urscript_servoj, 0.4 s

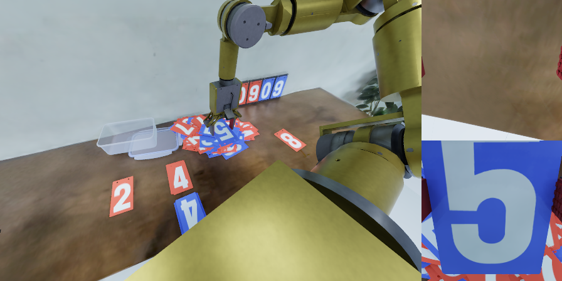R joints 41 61 -16 -104 -55 -86 80, 358 -309 150, 1 1 -100, 20 98 1, 77. L joints -143 -81 108 -106 -41 150 -42, 439 437 105, 0 0 -100, -1 -100 0, 83. Torso joints 322. Base. Head -35 48. Camera 51 -34 557, 54 -38 -75, -59 -81 0
servoj([0.7101, 1.0719, -0.2841, -1.8115, -0.9587, -1.5091, 1.4033]) # right
rq_move(18) # right
servoj([-2.4884, -1.4206, 1.8862, -1.8518, -0.7230, 2.6174, -0.7274]) # left
rq_move(0) # left
set_torso([0.322])
set_base([0.000, 0.000, 0.0000])
set_head([-0.6112, 0.8362])

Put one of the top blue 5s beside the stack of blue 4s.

servoj([0.7826, 1.2994, -0.4043, -1.9225, -0.8357, -1.1756, 1.4943]) # right
rq_move(31) # right
set_base([0.000, 0.000, 0.0005])
set_head([-0.6105, 0.8344])
